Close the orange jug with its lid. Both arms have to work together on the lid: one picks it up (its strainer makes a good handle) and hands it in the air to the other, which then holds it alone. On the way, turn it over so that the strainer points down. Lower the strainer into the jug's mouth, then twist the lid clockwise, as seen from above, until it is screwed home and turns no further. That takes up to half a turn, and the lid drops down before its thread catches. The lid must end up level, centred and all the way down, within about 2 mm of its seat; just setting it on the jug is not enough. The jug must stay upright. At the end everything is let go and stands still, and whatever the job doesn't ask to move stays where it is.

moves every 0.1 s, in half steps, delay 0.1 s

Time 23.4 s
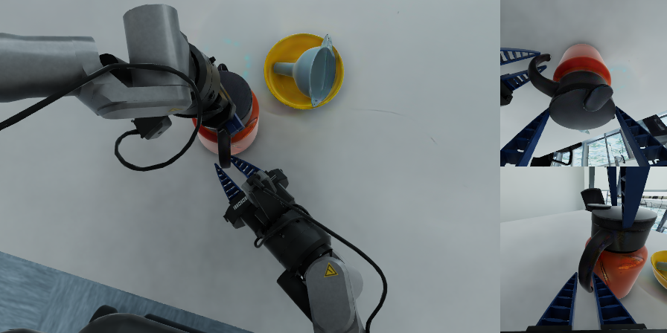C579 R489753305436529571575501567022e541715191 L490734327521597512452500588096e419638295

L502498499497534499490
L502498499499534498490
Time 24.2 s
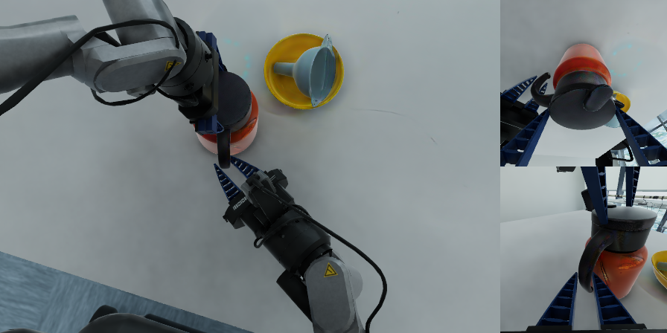C579 R489753305436529571574501567022e541715191 L490734327524597498505501600096e417644296

L504498499499536498490
L504498499499532498490
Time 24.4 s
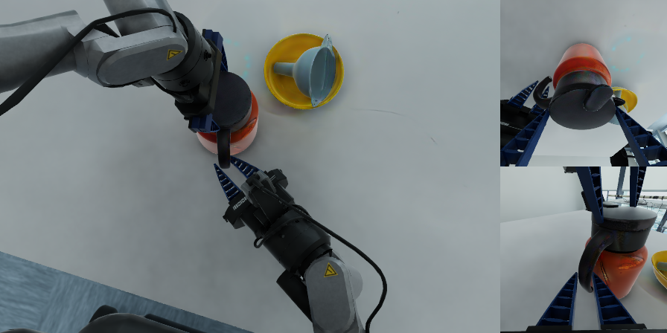C579 R489753305436529571574501567022e541715191 L489734327524597495519500598096e418646296

L506498498499524498490
L504498499498512501490
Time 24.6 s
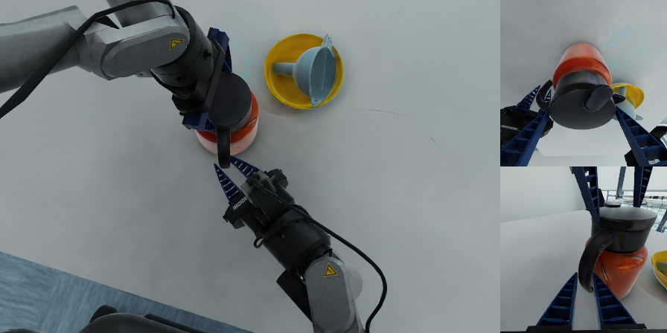C579 R488753304436529571574501567022e541715191 L490734327524597493528500596096e420647296

hold
hold
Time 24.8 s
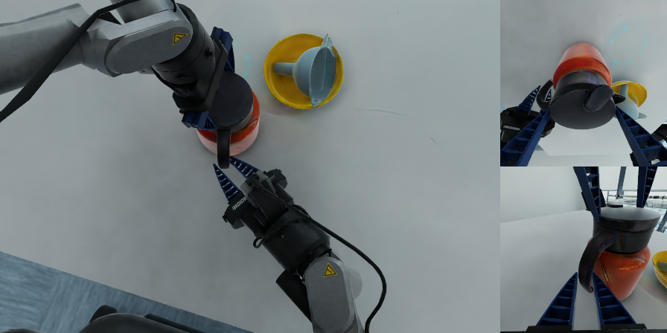C579 R488753304436529571574501567021e541715191 L490734327524597492529501596096e420648296

hold
hold
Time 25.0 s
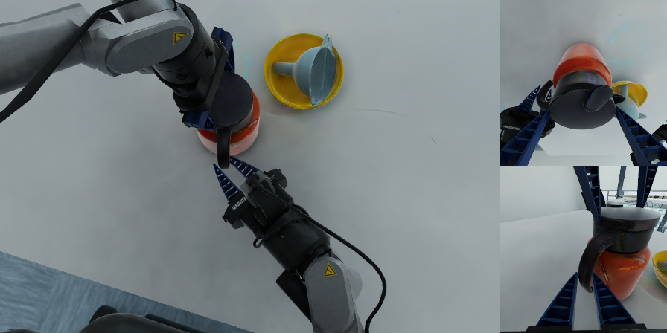C579 R488753304436529571574501567021e541715191 L490734327524597492529501596096e420648296

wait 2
R503500501502500499520
R504500501502500499520
R504500499500500500515 L500500500500500500514
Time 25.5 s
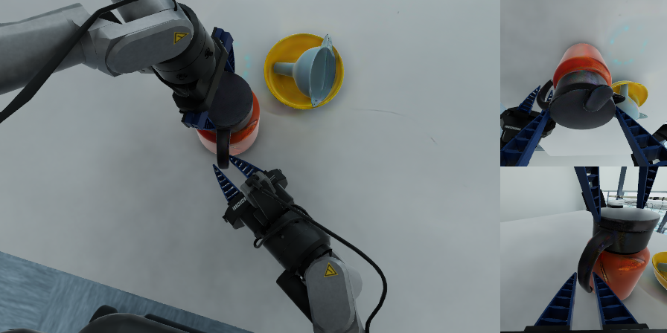C579 R489753305436529571575500567038e541715191 L490734326523597491530501595096e421648296

R494500495 L503498501501500497506
R501498489
